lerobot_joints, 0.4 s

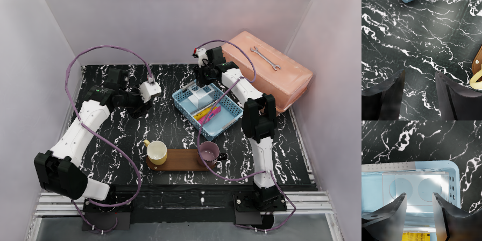R joints 20 130 116 -34 -12 -11, 540 -86 117, 55 41 -72, 58 -81 -2, 35. L joints -17 82 78 -50 24 47, 323 159 216, 40 -56 -72, -90 -38 -21, 41. Camera -170 15 943, 51 0 -86, 0 -100 0
{"right_j1.pos": 19.6, "right_j2.pos": 129.7, "right_j3.pos": 115.6, "right_j4.pos": -33.8, "right_j5.pos": -11.8, "right_j6.pos": -10.6, "right_grip.pos": 41, "left_j1.pos": -16.9, "left_j2.pos": 81.6, "left_j3.pos": 78.5, "left_j4.pos": -49.8, "left_j5.pos": 23.8, "left_j6.pos": 47.1, "left_grip.pos": 48}

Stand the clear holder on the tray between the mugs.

{"right_j1.pos": 20.2, "right_j2.pos": 130.1, "right_j3.pos": 116.9, "right_j4.pos": -34.2, "right_j5.pos": -10.8, "right_j6.pos": -9.9, "right_grip.pos": 42, "left_j1.pos": -16.9, "left_j2.pos": 81.6, "left_j3.pos": 78.5, "left_j4.pos": -49.8, "left_j5.pos": 23.8, "left_j6.pos": 47.1, "left_grip.pos": 48}
